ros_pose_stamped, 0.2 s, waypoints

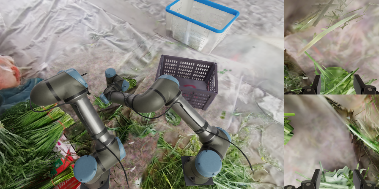R 626 251 90, 1 7 -100, -100 3 0, 55. L 628 467 89, -1 -37 -93, 100 -2 -1, 55. Camera -144 24 1237, 56 -1 -83, -4 -100 -1
right_pose: {position: {x: 0.6258, y: 0.2513, z: 0.0899}, orientation: {x: -0.696, y: 0.717, z: 0.022, w: 0.025}}
right_gripper: {position: 0.0550}
left_pose: {position: {x: 0.6279, y: 0.4669, z: 0.0890}, orientation: {x: 0.702, y: 0.686, z: -0.137, w: 0.130}}
left_gripper: {position: 0.0547}

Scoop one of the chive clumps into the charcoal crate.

right_pose: {position: {x: 0.6287, y: 0.2474, z: 0.0804}, orientation: {x: -0.702, y: 0.711, z: 0.022, w: 0.025}}
right_gripper: {position: 0.0444}
left_pose: {position: {x: 0.6275, y: 0.4609, z: 0.0804}, orientation: {x: 0.697, y: 0.692, z: -0.136, w: 0.131}}
left_gripper: {position: 0.0445}
